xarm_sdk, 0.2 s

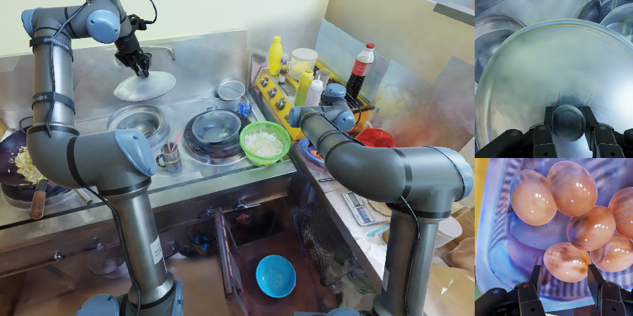R 722 -371 61, -1 0 -100, -81 -58 0, 47. L 772 366 392, 24 -4 -97, -17 -99 0, 30. Camera -72 -43 859, 67 3 -74, 5 -100 0
right.set_servo_cartesian([722.0, -371.2, 61.1, 179.8, 0.2, -54.4])
right.set_gripper_position(453)
left.set_servo_cartesian([771.8, 366.0, 392.3, 179.9, -14.0, -9.8])
left.set_gripper_position(289)

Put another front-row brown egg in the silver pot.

right.set_servo_cartesian([722.0, -371.0, 59.2, 179.8, 0.2, -55.0])
right.set_gripper_position(540)
left.set_servo_cartesian([771.6, 366.0, 392.3, 179.8, -14.0, -9.8])
left.set_gripper_position(3)
